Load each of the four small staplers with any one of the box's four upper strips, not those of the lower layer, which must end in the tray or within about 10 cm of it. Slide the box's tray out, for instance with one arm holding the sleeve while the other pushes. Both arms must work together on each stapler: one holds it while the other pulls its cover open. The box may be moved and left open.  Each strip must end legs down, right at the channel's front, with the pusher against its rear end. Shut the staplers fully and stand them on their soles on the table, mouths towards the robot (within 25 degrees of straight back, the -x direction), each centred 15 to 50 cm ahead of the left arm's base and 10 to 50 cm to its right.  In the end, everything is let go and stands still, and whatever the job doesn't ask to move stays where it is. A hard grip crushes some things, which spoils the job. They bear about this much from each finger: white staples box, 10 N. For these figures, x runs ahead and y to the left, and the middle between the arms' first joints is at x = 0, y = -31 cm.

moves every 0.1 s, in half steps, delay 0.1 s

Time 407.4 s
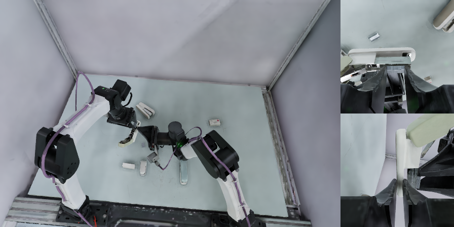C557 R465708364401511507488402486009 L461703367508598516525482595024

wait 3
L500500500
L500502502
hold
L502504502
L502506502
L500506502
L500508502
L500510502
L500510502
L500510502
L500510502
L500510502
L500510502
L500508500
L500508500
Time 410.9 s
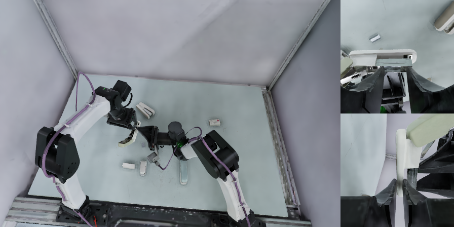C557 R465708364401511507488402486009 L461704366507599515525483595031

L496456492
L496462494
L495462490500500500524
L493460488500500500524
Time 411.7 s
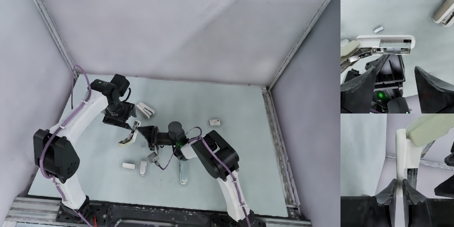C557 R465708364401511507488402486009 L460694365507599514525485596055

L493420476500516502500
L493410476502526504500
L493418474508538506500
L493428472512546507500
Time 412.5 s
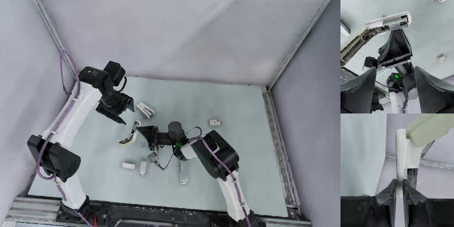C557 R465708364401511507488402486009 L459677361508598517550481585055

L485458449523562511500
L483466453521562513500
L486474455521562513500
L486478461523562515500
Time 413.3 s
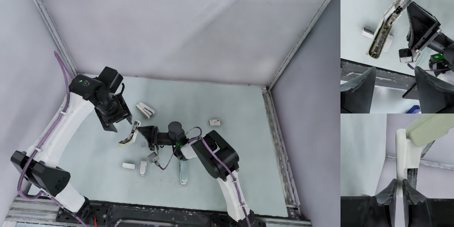C557 R465708364401511507488402486009 L457673348511597523588480543055

L489498477529560512500
L491504478531560512500
L493514482531560512500
L495520488533562512500
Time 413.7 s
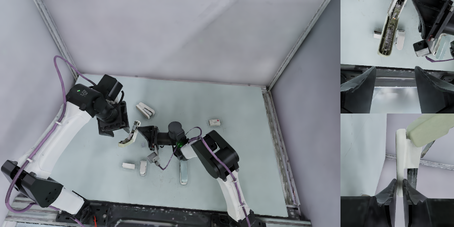C557 R465708364401511507488402486009 L456675342513596526597483516055

L498532492533558512500
L500538496533556510500
L500532500530544508500
L500522502526534505500
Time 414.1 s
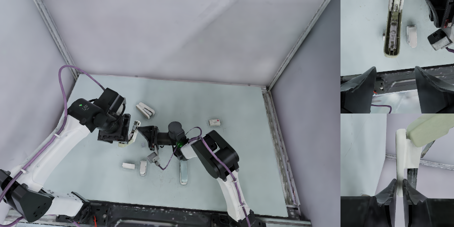C557 R465708364401511507488402486009 L455683337514595529599489488055

L502510508524524503500
L502506508520518501500
L505508516518512499500
L507512522514506497500
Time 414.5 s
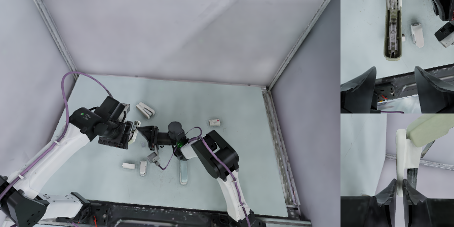C557 R465708364401511507488402486009 L455687336515594531597492477055

L507506522514504497500
L507504522514502497500
L505506522512502497500
L505510522510502497500
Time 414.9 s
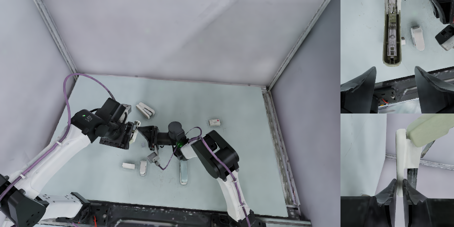C557 R465708364401511507488402486009 L455689337516593533597492476055

L505512522508502500500
L505514522508502500500
L505514520508502500500
L503514516506502500500
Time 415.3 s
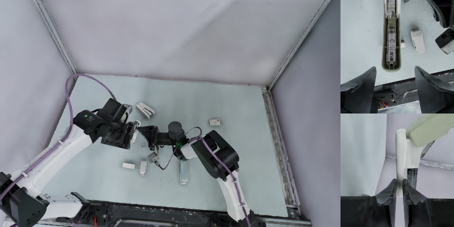C557 R465708364401511507488402486009 L456691338516593533597492475055

L501510516506502500500
L501506516506502500500
L501504514506502500500
L501502512508500500500
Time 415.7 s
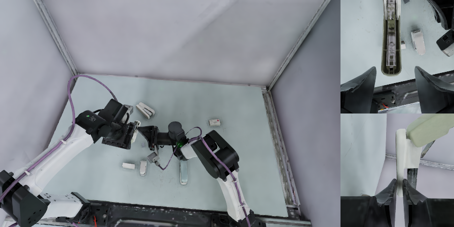C557 R465708364401511507488402486009 L456692338516593533596492475055

L499502512508500500500
L499502512508500500500
L499498510506500500500
L499494510506500500500
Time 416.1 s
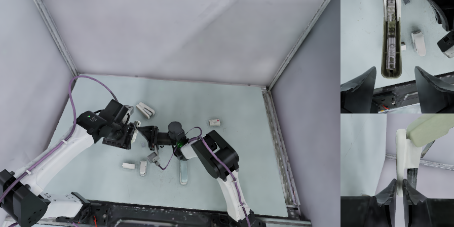C557 R465708364401511507488402486009 L456693339516593533596492475055

L498494506
L498494504
L498496502
L498496500
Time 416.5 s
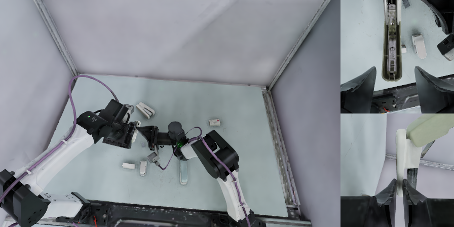C557 R465708364401511507488402486009 L456693340516592535596493474055

L498496498
L498496498
L498496498
hold
hold
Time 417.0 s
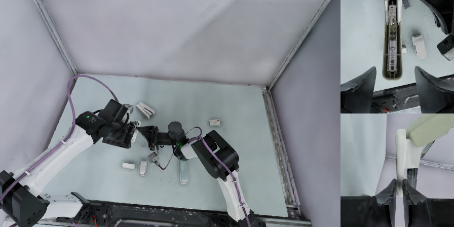C557 R465708364401511507488402486009 L456692340516592536596493474055

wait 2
L502500498498502496500
L502500498498506492500
L498502500497504490500
L494502500497502490500
L500502498498502492495
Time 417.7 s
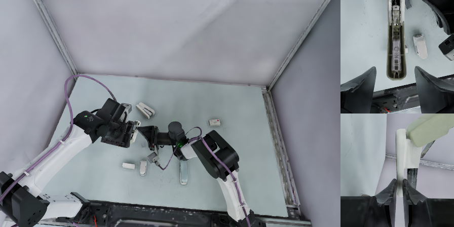C557 R465708364401511507488402486009 L455692341517592536596491475055

L506502498498504494495
L512502497500506494492
L512502497500504494492
L510502497500504496492
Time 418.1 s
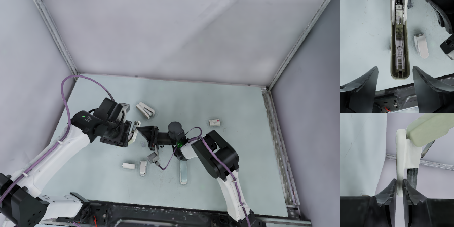C557 R465708364401511507488402486009 L454692341518592535596490475048

L510502497500504496492
L510502497500504496492
L508502498500502496492
L506500500500502498492
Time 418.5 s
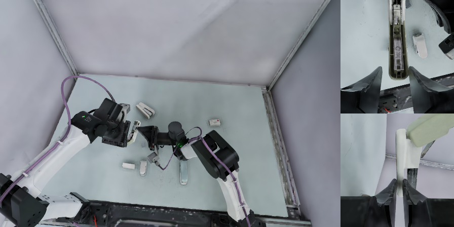C557 R465708364401511507488402486009 L454693340520592535596489475037

L504498500500502500492
L502498500500500500492
L498500500500500502492
L496500502500500502492
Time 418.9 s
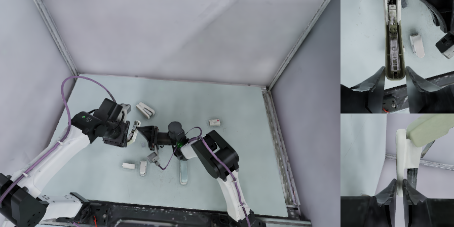C557 R465708364401511507488402486009 L455693340522591534596487474028

L496500502500500502495
L498500500500500502495
L498496504500500502506
L498492506498500504500
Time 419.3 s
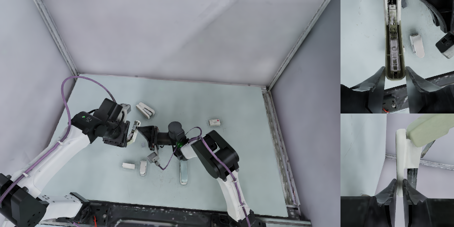C557 R465708364401511507488402486009 L455693340522591534596487474028

L499484518
L502476530
L506472546
R500506498 L509470562504502500500
R500508496 L516472579508500498500
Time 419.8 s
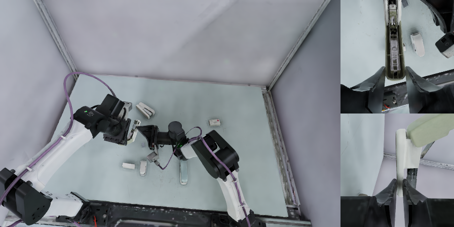C557 R466707364401510508489402485009 L456691342519593531596489473028

R500508492 L521472591512500493500
R497506488 L525480601514498493500
R495504486498494500492 L528486605514498491500
R495498486500494500492 L530498605514498491500
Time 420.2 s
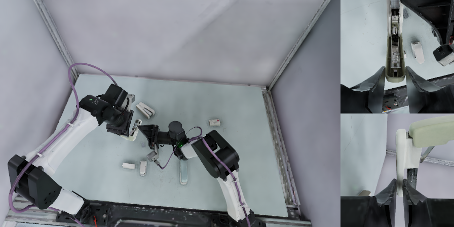C557 R466709366401512510487402487009 L457689351518594530596490473028

R493494486502494502492 L532508602514498491500
R495492488502494502492 L531518596514498493500
R495488488504496504492 L531524590514498491500
R496488494506498504492 L526530577512498493500
